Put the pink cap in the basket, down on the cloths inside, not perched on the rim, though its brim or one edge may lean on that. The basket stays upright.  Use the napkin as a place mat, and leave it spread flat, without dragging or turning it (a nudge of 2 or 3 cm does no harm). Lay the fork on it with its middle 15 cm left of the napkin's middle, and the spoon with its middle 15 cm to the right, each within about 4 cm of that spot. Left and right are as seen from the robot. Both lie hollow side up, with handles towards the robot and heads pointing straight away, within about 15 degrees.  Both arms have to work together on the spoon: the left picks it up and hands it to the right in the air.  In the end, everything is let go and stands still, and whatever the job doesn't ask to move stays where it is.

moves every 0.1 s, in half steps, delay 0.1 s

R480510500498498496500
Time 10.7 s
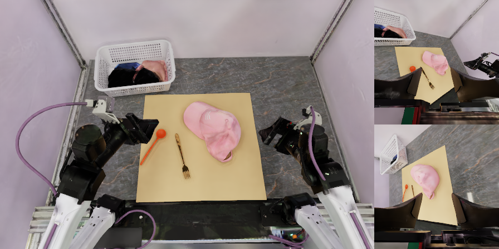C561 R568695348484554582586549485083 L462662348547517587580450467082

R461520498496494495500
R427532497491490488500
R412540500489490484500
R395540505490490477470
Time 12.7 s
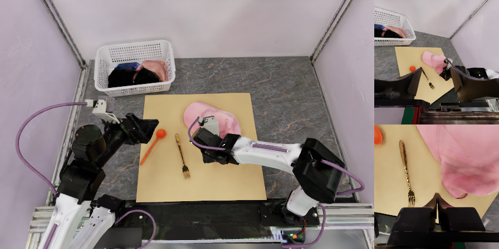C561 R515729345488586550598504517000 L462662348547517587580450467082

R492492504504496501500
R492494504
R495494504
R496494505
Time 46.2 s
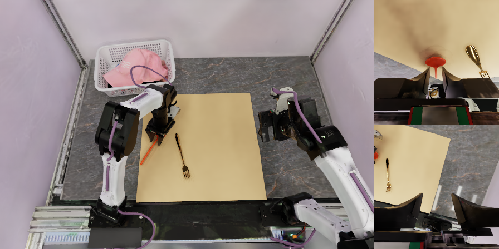C561 R567691353484574565597501523082 L460739364492599489587501450022

L498500499500500500479
L500500500502500501491
L500500500500500500491
L500500500502500501491
L500482500
L500466500
L500450500
L500434500
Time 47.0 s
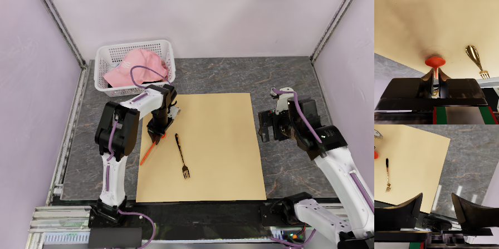C561 R567691353484574565597501523082 L460739364492599488586501450010

L500430503
L503430510506500499491
L503440510507500498491
L503450510507500498491
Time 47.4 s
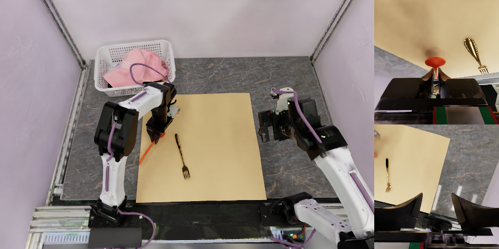C561 R567691353484574565597501523082 L459734363491599486586501450010

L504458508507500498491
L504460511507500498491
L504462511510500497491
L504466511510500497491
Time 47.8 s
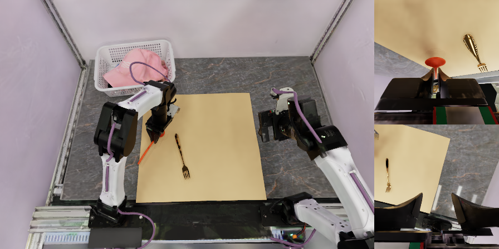C561 R567691353484574565597501523082 L459732363491599486586501450010

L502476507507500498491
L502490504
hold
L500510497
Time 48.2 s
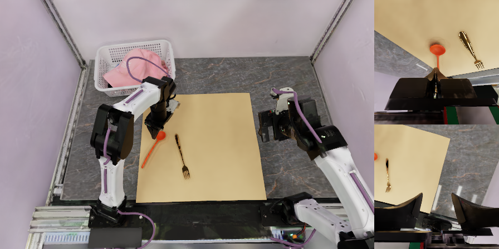C561 R567691353484574565597501523082 L460728364493599490586501450000

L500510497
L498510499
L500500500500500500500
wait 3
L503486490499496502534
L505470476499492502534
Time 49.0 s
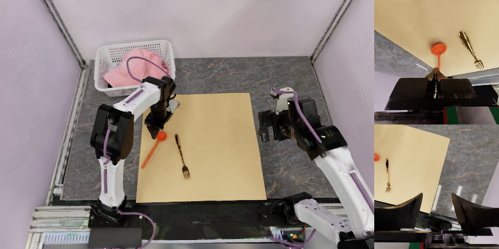C561 R567691353484574565597501523082 L460728364492599490586501450005

L505480476499492502529
L506490482500492500500
L507496488
L504500488
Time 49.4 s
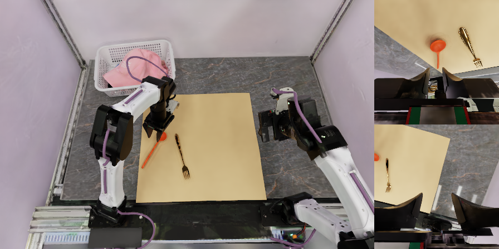C561 R567691353484574565597501523082 L460726363492599489588502452034

L504500488
L506500489
L504500491
L504500491
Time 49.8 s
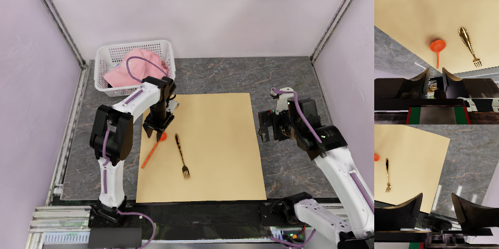C561 R567691353484574565597501523082 L460727362492599488588502453034

L505498494
L505496496
L504496501
hold
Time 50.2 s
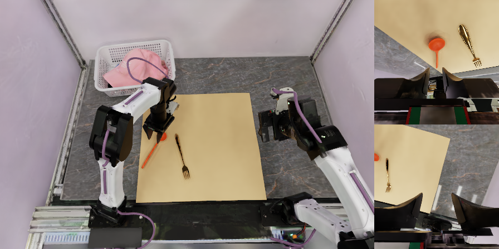C561 R567691353484574565597501523082 L460726361492599488588502453034

hold
hold
hold
hold
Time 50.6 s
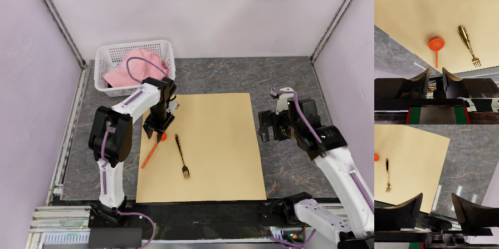C561 R567691353484574565597501523082 L460726361493599489589501454034

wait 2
L500516500
L501528498
L503542500
L503552502
L505558504
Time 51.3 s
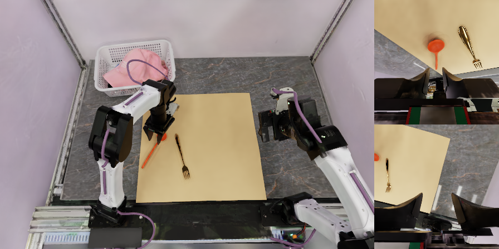C561 R567691353484574565597501523082 L460729361493599489589501454034

L504566505
L503562502
L503556502
L505538504
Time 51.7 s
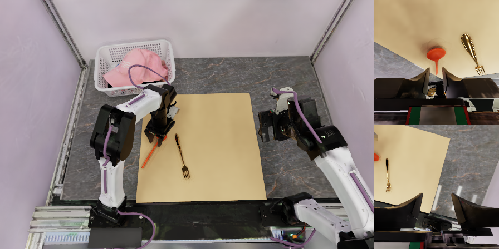C561 R567691353484574565597501523082 L460736361493599489589501454034

L503526502
L503520502
L501520498
L500518497
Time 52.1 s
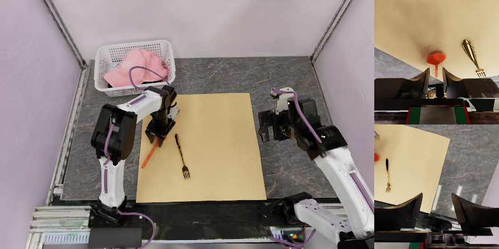C561 R567691353484574565597501523082 L461737362493599491589502454034

L501518496495502504500
L501516496495502504500
L501510498
hold
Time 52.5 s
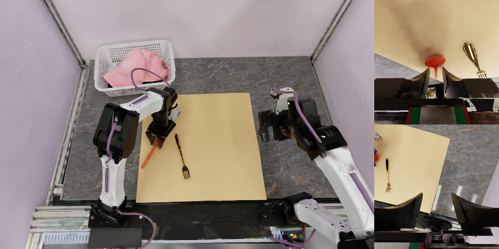C561 R567691353484574565597501523082 L461740361492599488588501453034

L499498504
L499498504
L499498504
L499498504
L499498504
L499498504
L499498504
L499498504
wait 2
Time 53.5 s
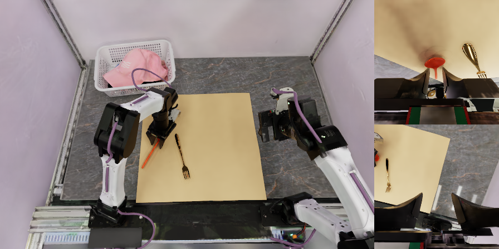C561 R567691353484574565597501523082 L461740361492599488588501453034

hold
hold
L497498500500500500466
L498498499500500500466
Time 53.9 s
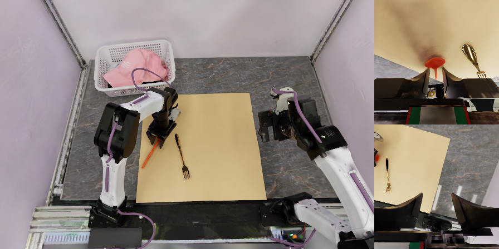C561 R567691353484574565597501523082 L461740361492599488588501453023

L498498499500500500478
L498498499500500500490
L498498499500500500490
L498498499500500500490
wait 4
L500500500500500500514
L498500499500500500510
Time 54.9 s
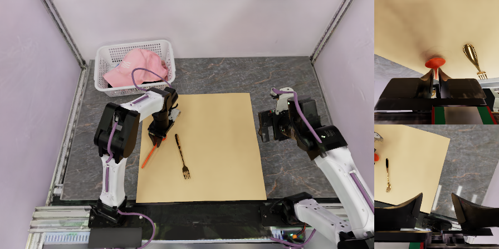C561 R567691353484574565597501523082 L461740361492599489588502453012

L500498500500500500509
L501500498
L501500498
hold
L494498491
L489498481
L489498481
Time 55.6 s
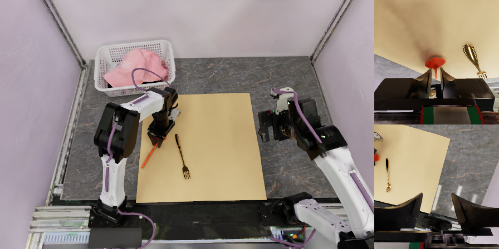C561 R567691353484574565597501523082 L461740361492599488588502453022

L494496485
L498496496
hold
hold
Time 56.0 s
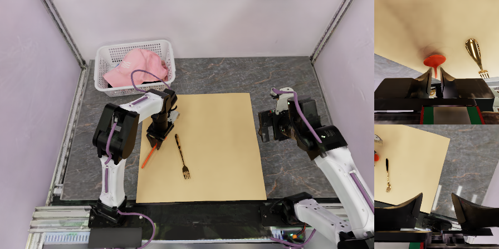C561 R567691353484574565597501523082 L460740359491599487588502453022

hold
hold
hold
hold
hold
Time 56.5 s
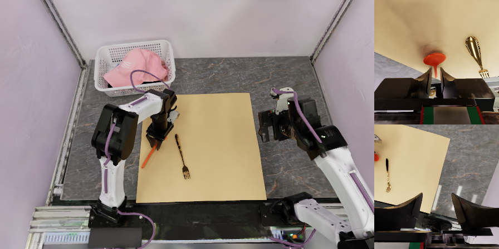C561 R567691353484574565597501523082 L460739359492599488588502453022

hold
hold
hold
L501502498500500500479
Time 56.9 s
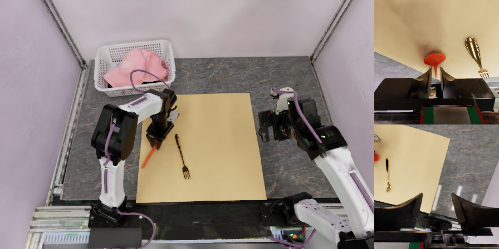C561 R567691353484574565597501523082 L460739359492599489588502453021

L501502498500500500479
L500500500500500500488
L500500500500500500495
L500500500500500500495
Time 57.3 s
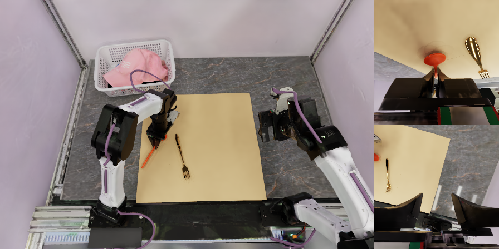C561 R567691353484574565597501523082 L460739359492599489588502453006

L500500500500500500495
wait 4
L500484500
L500468500
L500452500
L500438500
L502440504
L502448504
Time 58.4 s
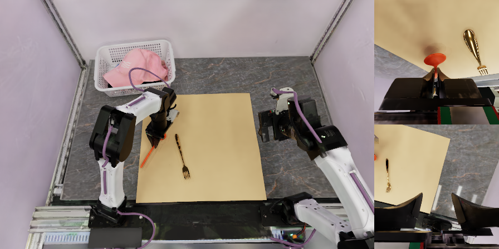C561 R567691353484574565597501523082 L460734359492599489588502453006

L502464501
L500478500
L502484501
L502486504
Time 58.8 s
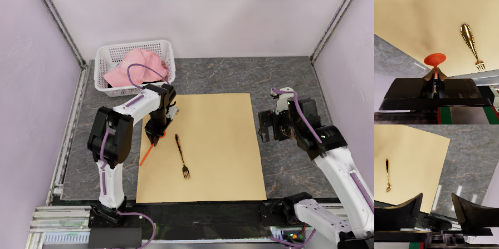C561 R567691353484574565597501523082 L459731358492599489588502453006

L504486505
L502486507
L502488507
L500494503
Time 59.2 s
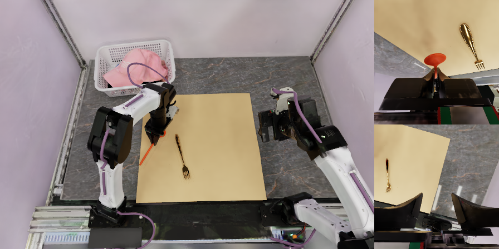C561 R567691353484574565597501523082 L460730359492599489588502453006

hold
hold
hold
hold
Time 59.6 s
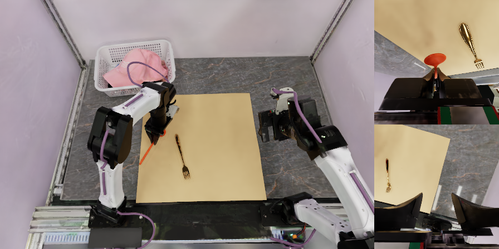C561 R567691353484574565597501523082 L460729359492599489588502453006

hold
R477506490503502500500 L515496519501496498495
R456514482504504501500 L530490536502494497495
R422524463509508502500 L558482562506484492495
R404530454513514503500 L578488570503476490495
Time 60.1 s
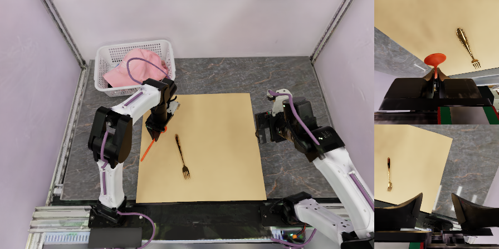C561 R561692350482574565596501526082 L463725366494600494589502455006

R393530449519524505485 L607486557502464484495
R392526450524536505485 L628482543501456478495
R394528454528544506475 L643474504502448474495
R394528457531550509485 L648470477503444472495
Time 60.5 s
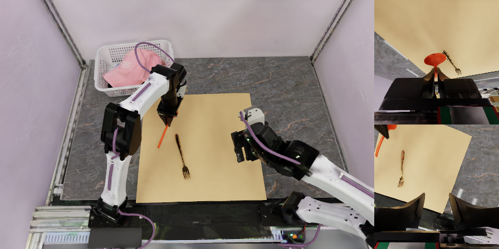C561 R539698337481571568596499529064 L479719376504600502595497470006

R395526463536552512474 L636476448502448474495
R393514469541552516483 L625472439505452476495
R397506489541548519485 L603468441510460477495
R408512505539544518500 L587466448510466480495
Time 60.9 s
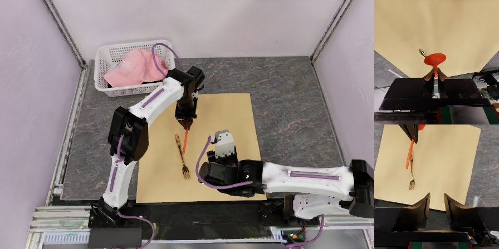C561 R519707327492564577599496514037 L496717366510599504599491488006

R442516533535536514500 L566476463509474482495
R466516552531526509500 L553488473505478486495
R489504557525516507500 L534500486503484490495
R495496556521510506500 L521504496503490492495
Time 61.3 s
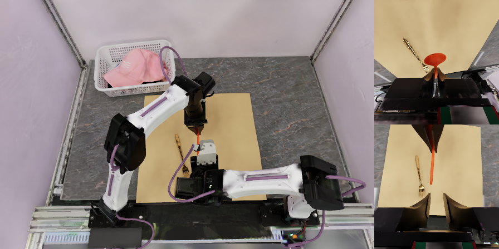C561 R510713330499557582600500501035 L504713360514599508599486497006

R504492544518508503500 L514504501502494494495
R512496527515504494500 L510502503502496494495
R516496515514502491500 L510500503505496494496
R519496512513502490500 L510500503505498494495
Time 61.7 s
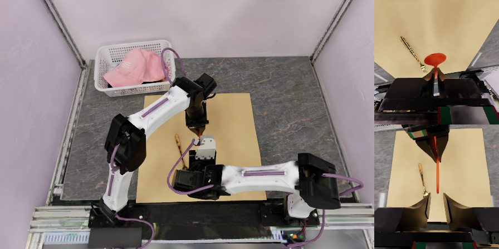C561 R508712334498555584600506498035 L504713360515599508599485500006

R519498512511502489500 L510500503504498495495
R521498511511502489500 L509498502
R518498509511502489500 L507500500
R515498507507502490500 L504500498
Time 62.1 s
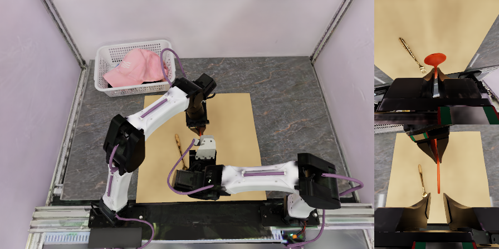C561 R509712335500552585600503498035 L505713360516598510599483501006

R508498503505500494500
R504500501
R504502498
R504504498
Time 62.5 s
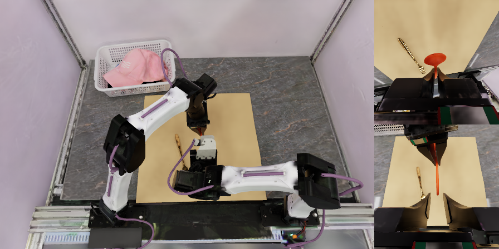C561 R510711336501549587600502498035 L505713360517598511599483500006

R502504497
R501504498
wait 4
R499514514499498502500
R499526532500496500500
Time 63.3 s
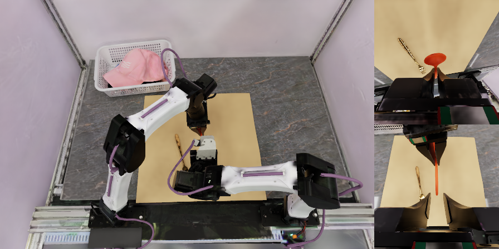C561 R510712336502549587600500498035 L505713360517598511599483500006

R496532545
R486526552500494507500
R474516543499494512500
R470514533499492512500
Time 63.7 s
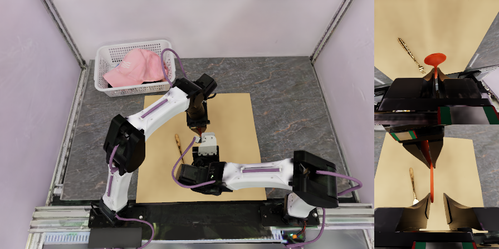C561 R514717343504549587600495498035 L505713360517598510599483501006

R470506520499494512500
R473504509497494510500
R476502505496496512500
R480502503496496512500
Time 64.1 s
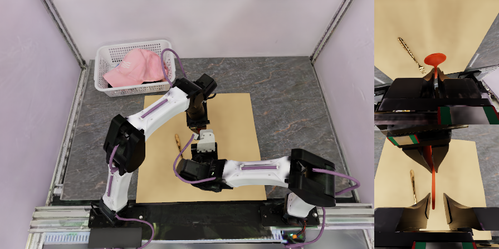C561 R512718345503548588600495500035 L505713360516598510599483501006

R482502504496498512500
R485502503497498510500
R486500502497498510500
R490500500498498506500
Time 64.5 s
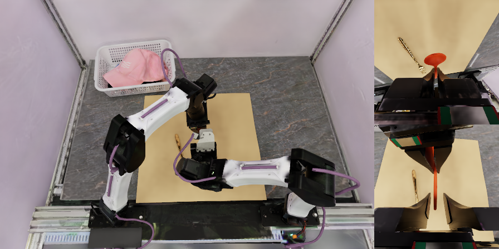C561 R511718345500549587600499500035 L505713360516598510599483501006

R494500501
R497498500
hold
R503498500500500500466
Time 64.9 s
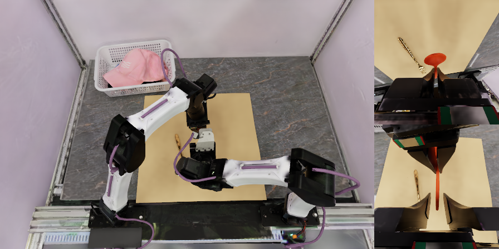C561 R510718345499550587600500501035 L505713360516598510599483501006

R503498500500500500466
R503498500500500500478
R500498500500500500494
R500498500500500500494
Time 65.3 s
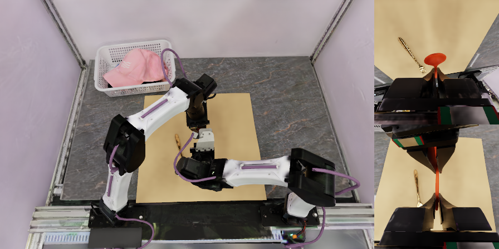C561 R510718345499550587600500501007 L505713360516598510599484500006

R502496501500500500494
R503498500
R500498500
R500498500 L502500501500500500524
R500498500 L502500501500500500524
R500498500 L502500501500500500521
R502498501
R502498501
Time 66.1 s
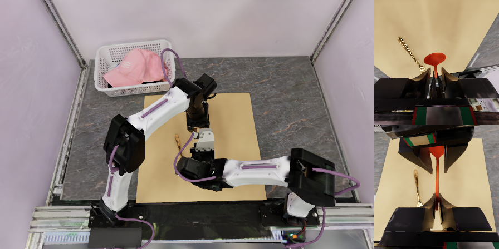C561 R510719345499550587600500501007 L505713360516598510599483500028

R500498500
R501498498
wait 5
L496478499
L492458497
R521506506497502500494 L483422499
R541512512493502500494 L472396501
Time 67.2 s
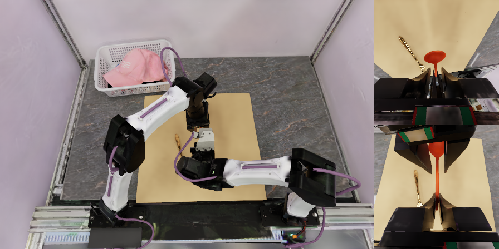C561 R510718345499550587600500501007 L505709360517598510599483500028

R576516523483502499494 L439390521500500500508
R594514534475504503494 L408398535499500502508
R608514540464502505494 L376434546506504502522
R612518538458500506494 L365464545514510501517
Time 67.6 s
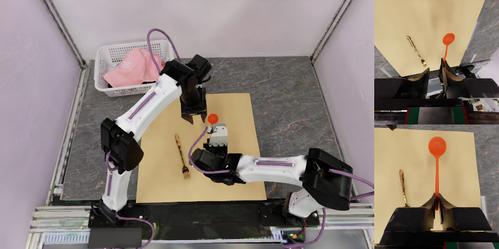C561 R527720350504558581600500495007 L497691366520597515598480501040

R601534529455496503494 L368490525527518501528
R591552519453490499494 L375494515544524496517
R558568504458486498494 L384494510559526495526
R532574497464486500494 L387494512571526496515
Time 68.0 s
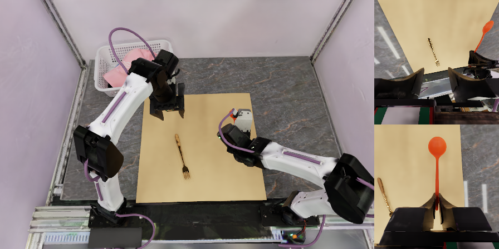C561 R546724356508573568599501488007 L474691364519595524598481494071

R503568492476486502494 L395496505575522504511
R487562497486486502494 L398502498574520511500
R482548504495490504494 L408500492568514517500
R483536509499494504494 L413496489561510519500
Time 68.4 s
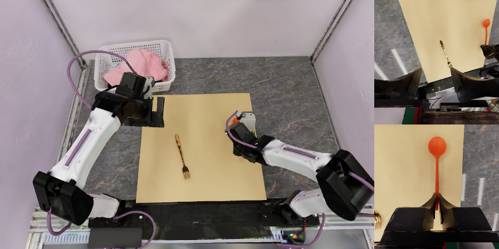C561 R548734353506580559600497493007 L458691357522584549597486480081

R482524514502496507494 L426492491548506519500
R483520515502498507494 L437494490538504519500
R485516513 L451498495525502517500
R487514513 L460504497519500515500
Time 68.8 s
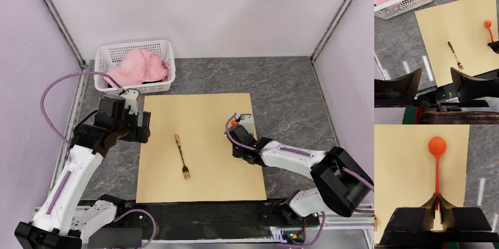C561 R547736353505580560600499494007 L449688351520573565597496475081

R489510511 L471508508511500511500
R490510510 L480512513506498509500
R491510508 L487512520502498507500
R491510508 L490514520501498506500
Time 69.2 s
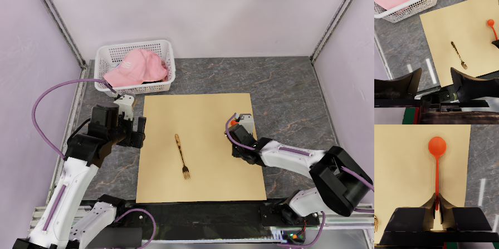C561 R547736354504580560600499494007 L447687349519571568597499474081

R492510507 L490514520
R494506505 L490512520502498504500
R496502502 L494512518
L497506513
